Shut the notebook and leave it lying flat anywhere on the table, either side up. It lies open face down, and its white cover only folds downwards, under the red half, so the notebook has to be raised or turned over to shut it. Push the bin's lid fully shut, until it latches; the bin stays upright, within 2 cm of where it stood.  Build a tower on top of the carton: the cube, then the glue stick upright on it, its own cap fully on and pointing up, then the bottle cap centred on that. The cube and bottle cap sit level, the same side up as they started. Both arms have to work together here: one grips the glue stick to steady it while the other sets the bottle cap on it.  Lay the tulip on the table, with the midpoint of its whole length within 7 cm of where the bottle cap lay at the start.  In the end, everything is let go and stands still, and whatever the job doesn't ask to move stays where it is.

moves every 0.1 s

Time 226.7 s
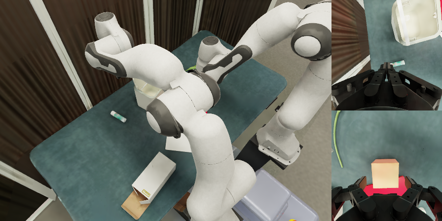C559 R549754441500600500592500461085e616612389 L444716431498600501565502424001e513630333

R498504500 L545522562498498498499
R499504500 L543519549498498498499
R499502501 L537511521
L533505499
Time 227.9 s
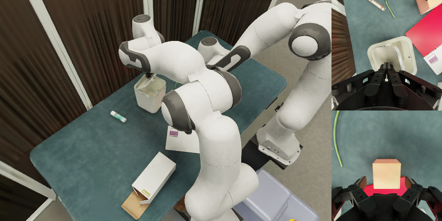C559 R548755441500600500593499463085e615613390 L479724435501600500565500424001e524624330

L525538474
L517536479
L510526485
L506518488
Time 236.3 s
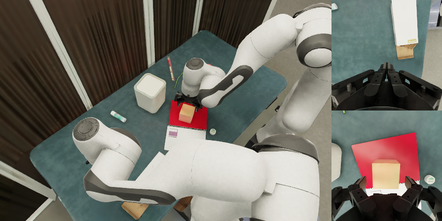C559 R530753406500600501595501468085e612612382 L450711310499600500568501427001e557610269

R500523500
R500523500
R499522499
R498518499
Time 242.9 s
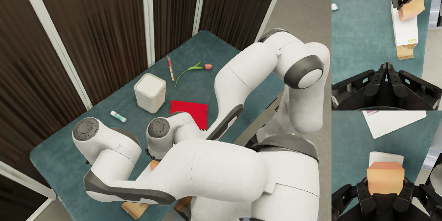C559 R496742328501600501587500451063e591622368 L450711310499600500568501426001e557610269

R494510498
R494510498
R494509498
R494509498
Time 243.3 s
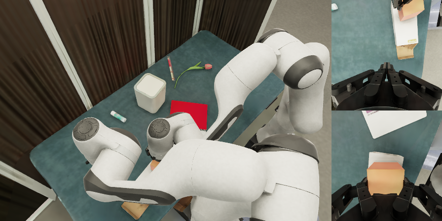C559 R496743328501600501587500451063e591622368 L450711310499600500568501426001e557610269

R493508498
R493508498499500501522
R493507498499500501522
R493507498499500501522
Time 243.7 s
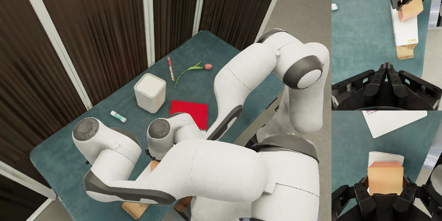C559 R496744328500600501587500451074e591622368 L450711310499600500568501426001e557610269

R494507499499500500515
R495499500500500500506
R495490500
R496473499
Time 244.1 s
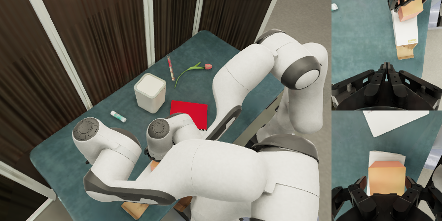C559 R495744328500600500587500451085e590623368 L450711310499600500568501426001e557610269

R497459499
R508447517500497499460 L505505511500498500499
R519439533499495499460 L509510523500496499499
R531449554497492499460 L517520544500492499499
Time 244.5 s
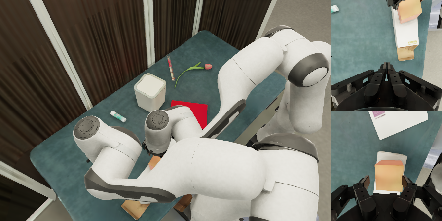C559 R493733333498600500588502452067e596619369 L451712313500600501568501427001e556610270

R541463570497490499460 L524529560500487499499
R549486577497488499460 L530536573500484500499
R553504578497488499460 L532540578500482500499
R551517575496488500460 L533541578500481500499
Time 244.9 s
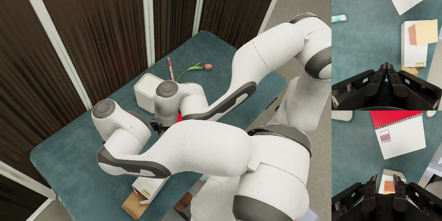C559 R502729356498600498592501460029e608613372 L459720334501600502577500436001e551608276

R548523572495488501466 L533540577500480499499
R545525570495488502475 L537540573501480499499
R543525569495488502484 L540540570501480499499
R542525569495488503494 L549540562501479500499
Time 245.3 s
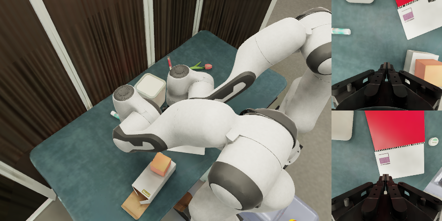C559 R513738380498600495595500470001e613611375 L471732357503600503587499451001e544607287

R540524568495488503500 L556540556501479500499
R539524568495488503500 L566540545501479500499
R538524568496488502500 L572539537501479500499
R535526567495488502499 L576537530502480500499
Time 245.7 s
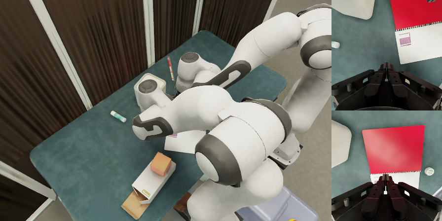C559 R524746403498600492598500480001e613612380 L490743373503600504594498467001e541608295

R533528567495488502499 L578536526502480501499
R531530566494489502499 L579535524502480501499
R529532567494489502499 L579535523502480501499
R524534558495490502499 L571537520502482500499
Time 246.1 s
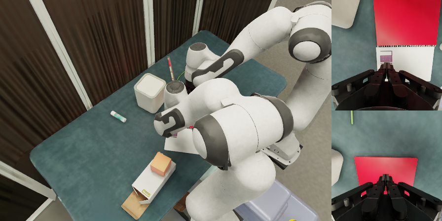C559 R535754425499599489599500489001e611614388 L514754381502600506599499484001e542609303

R517536550495491503499 L562539518502484500499
R507536531496493503499 L540540511502488500499
R499536516496495502499 L522540506501492501499
R494525505497496502499 L508529502501495501499
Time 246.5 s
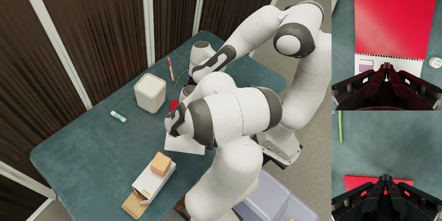C559 R540765436499599487600500494001e606618397 L528764384502600507600498493001e539612313

R492514499497497502499 L501518501500496501499
R492504499498498502499 L499507503501497501499
R492499499498499503499 L499501504
R493497499498499503499 L501498504
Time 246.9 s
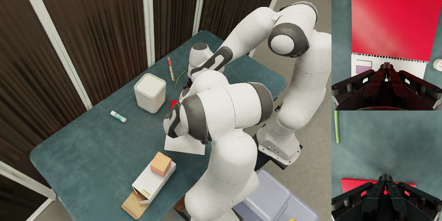C559 R540768436499599486600500495001e604620399 L527768384502600507600498495001e536614317

R494497498498499503499 L501498502
R496498497 L502499501
R497499497
R499499497
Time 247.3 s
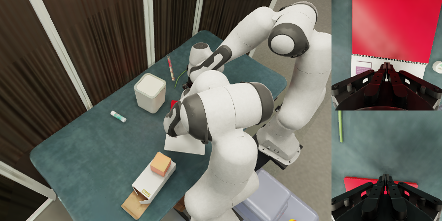C559 R538767436497599485600502496001e604620399 L528768385501600508600499496001e537614317

R499499498
L499500498
L499500498
L500500498
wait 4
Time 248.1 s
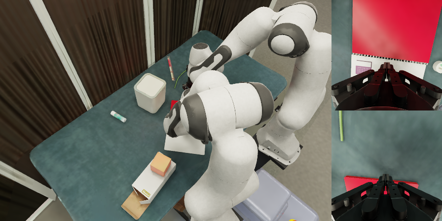C559 R538767435497599485600502496001e604620399 L528768385501600508600499497001e537614317

hold
R501504500 L500504499
R502507500 L500508498
R502510500 L500512497
R502512501 L500514497
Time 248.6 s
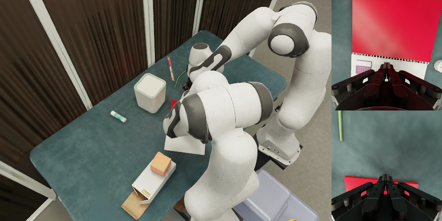C559 R538768435497599484600502496001e603620399 L527769384500600508600500496001e536614318

R502514501 L501515499
R501515502 L501515500
R500514502 L501513501
R500513502 L501512502
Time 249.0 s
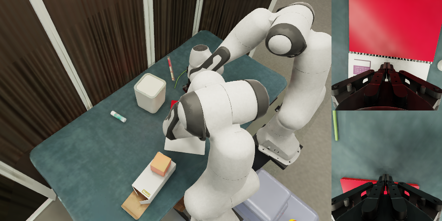C559 R539770435498599484600502496001e602621400 L528772383501600508600500496001e535616320

R499511502 L501510503
R499510502 L501508504
R499508502 L500507504
R498506503 L500505504
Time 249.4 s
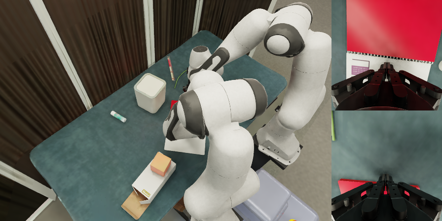C559 R539772435498599484600501496001e601622401 L528773383501600508600500496001e535616322

R498505503 L499505505
R498505503 L499504505
R499505502 L500504505
R499504501 L500504504
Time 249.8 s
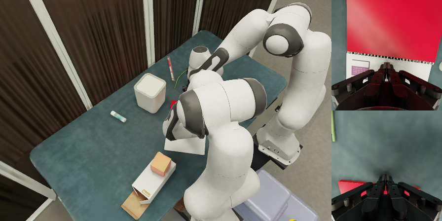C559 R539773435497599485600502496001e601622401 L528773383501600508600500496001e535617322

R500503501 L500503504
L500502502
L500502502
L500502501
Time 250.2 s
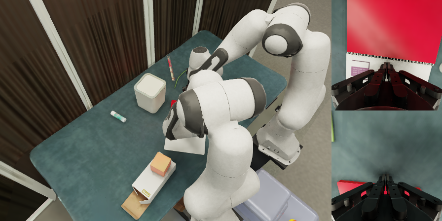C559 R539773436497599485600502496001e600623402 L528773384501600508600500496001e535617323

L500502501
L500502500
L500502500
L500502500
L500502500
L500502500
L500502500
L500502500
L500502500
R500500498 L500502500
R500500498 L500502500
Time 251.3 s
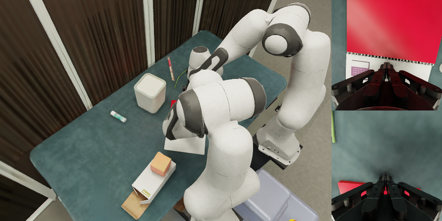C559 R538773436497599485600502496001e601623402 L528774384501600508600500496001e535617323

L500502500
L500502500
L500502500
L500502500
R500498496 L501501504
R500497493 L501500506
R500497493 L501499507
R500497491 L502500507
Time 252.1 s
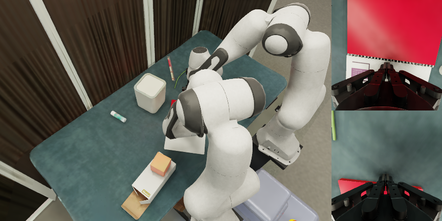C559 R538773435497599484600502497001e600623402 L528773386501600509600500496001e534617324

R501497490 L502500507
R502497491 L502500504
R502497490 L502500504
R502497489 L502500505
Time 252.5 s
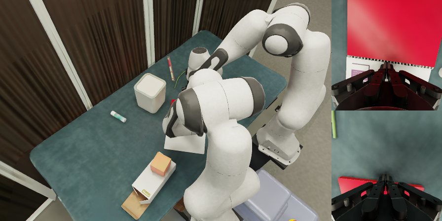C559 R538773434497599484600503497001e600623402 L528773387501600508600500496001e534618324

R502497489 L502500505
R502497489 L502499505
R502497489 L502499505
R502497489 L502500505
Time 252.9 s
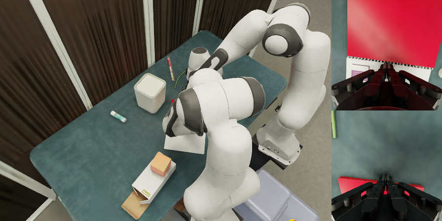C559 R538773434497599484600503497001e600623402 L528773387501600508600500496001e535618324

R502497489 L502500504
R502497489 L502500504
R501497489 L502499504
R501497490 L502499504
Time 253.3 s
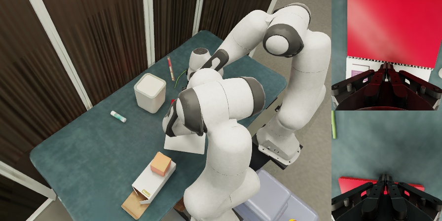C559 R538773434496599486600503496001e601623401 L528774387501600508600500497001e534618324

R501497490 L502499504
R501497490 L502499504
R501497490 L502499504
R501497490 L502499504
R501497490 L502499504
R501497490 L502499504
R501497490 L502499504
R502495489499501498499 L502494506502502499499
R503493489499502498499 L501488507504503499499
R504490489499503498499 L500482508506505498499
R504487489499503499499 L499475509508506498499
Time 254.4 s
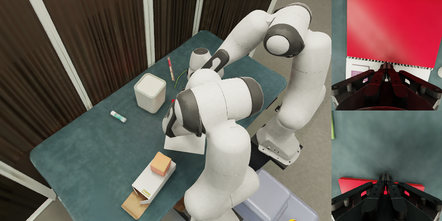C559 R538772434496599486600503493001e601622401 L528773387503600509600498495001e533617323

R504485490499504499499 L498469510509506499499
R505484490499504499499 L496463511511507500499
R506483491498505498499 L494460512514508501499
R508482491497506498499 L492458513516509501499
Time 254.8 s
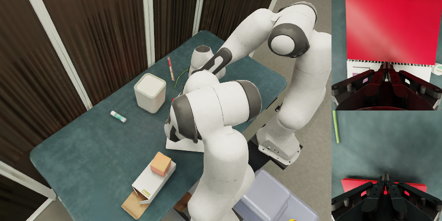C559 R539769435494599487599504488001e604620399 L529768388509599515599493491001e530616318

R510481489497506498499 L488459513518509502499
R511480488496507498499 L486462513518510502499
R511479487496507498499 L485464512518510502499
R512478486495507497499 L486466512518510501499e472497464
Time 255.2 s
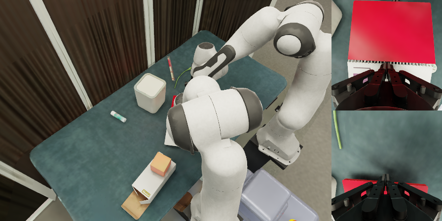C559 R541764436493599488598505480001e607617396 L527760390512595527598493483001e527613309

R512477487495507498499 L488468513518511499499e461502463
R511477488495507498499 L491470513518511497499
R512468489497508498499 L494469513519511495499
R512459491498509497499 L499467512520512493499
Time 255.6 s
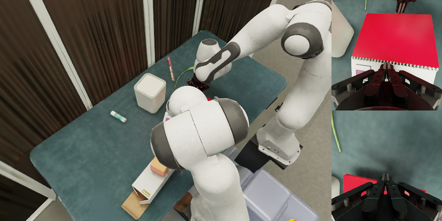C559 R543759435492599486596504472001e612614392 L522752393515590541597495475001e517614299

R512448491500510497499 L503464511521514491499
R512440492501510497499 L506462510522515489499
R512437492503509497499 L510463509521515489499
R512438492503509496499 L514466507520515488499
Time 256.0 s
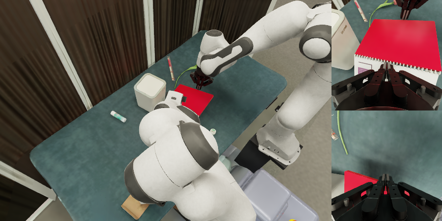C559 R546745435492599488592503461001e621610384 L517743397525580555594495466001e502621284

R510454493503506496499 L520475503514514491499
R509456494502505496499 L522480502511513492499
R509456494502504496499 L523483501509513494499
R506465495502503497499 L524488500506512496499
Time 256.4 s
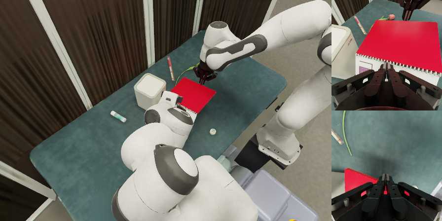C559 R548732434493599491590502456001e630608376 L516737399533571562591493460001e494628273

R504460494502503497499 L522489500504511497499
R502455492503503497499 L521490500503511497499
R501463492502502497499 L521493499502510498499
R498460491503501497499 L520494499502510498499
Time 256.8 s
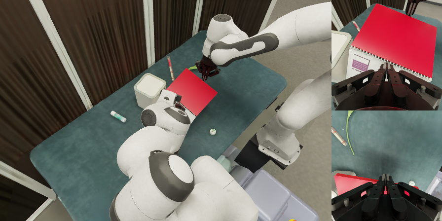C559 R550722433493600493588503453001e637607369 L516735400536568563590492457001e492630271

R497461489502502496499 L520495498502510498499
R497469491502501496499 L520496497502510498499
R495471490502501497499 L519498497502510499499
R494475490502501497499 L519499497502509499499
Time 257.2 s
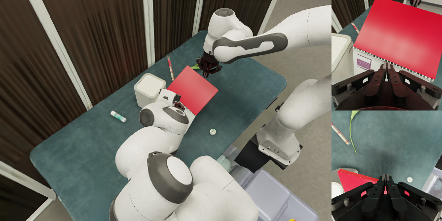C559 R549714430494600495588503452001e641608365 L516734401538567563589492455001e492630270

R494477490502501496499 L519500497501509499499
R495482493501501496499 L520500496501509498499
R495485494501501496499 L520500497501509499499
R495487495501501497499 L520500497501508499499
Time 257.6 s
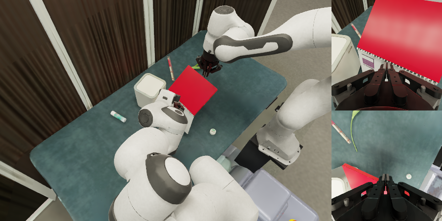C559 R549709427495600496587502451001e643608362 L516734400540567563588492453001e491631270

R495488495501501497499 L519500497501508499499
R494489495501500497499 L517500498501507499499
R494489493501500497499 L513499500501505499499
R494490493501500496499 L510499501501504499499
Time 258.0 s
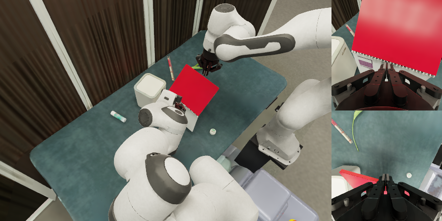C559 R548706426495600497587503450001e644608361 L519734400543567561585492448001e491631270

R494492492501500496499 L508498502
R495495494500500496499 L506498502
R497498495500500496499 L504497502
R498500497500500496499 L504497502
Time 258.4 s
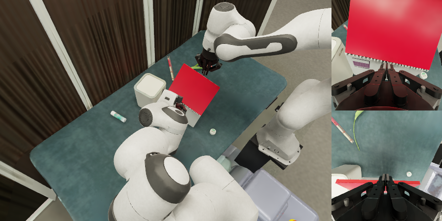C559 R547704425495600498586503450001e645609360 L520735399544567560584492447001e491631270

R498501497500500496499 L503497502
R498502497500500496499 L502497502
R498502497500500496499 L502497502
R498502497499499496499 L502497502
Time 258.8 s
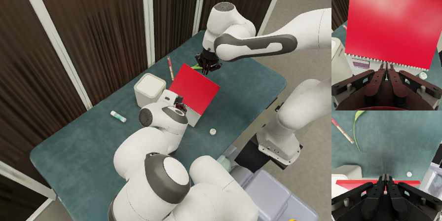C559 R547704425495600498586503449001e645609360 L520735400544566560584492447001e491631270

R498502496499499496499 L502497502
R498502496499499496499 L502497502
R498503497499499496499 L502497502
R498503497499499497499 L501497502
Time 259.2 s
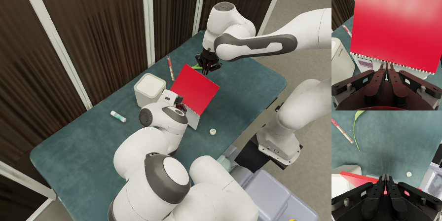C559 R547704425495600498586503449001e645609360 L520735400544566560584492447001e491631270

R498503497499499497499 L501497502
R498503497499499497499 L501497502
R498503497499499497499 L501497502
R498503497499499497499 L501497502
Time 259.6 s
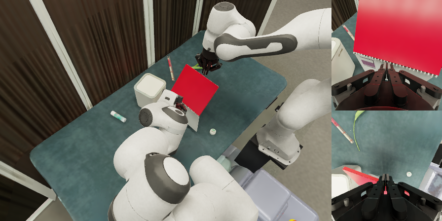C559 R547704425495600498586503449001e645609360 L520735400544566560584492447001e491631270

R498503497499499497499 L501497502
R498503497499499497499 L501497502
R498503497499499497499 L501497502
R498503497499499497499 L501497502
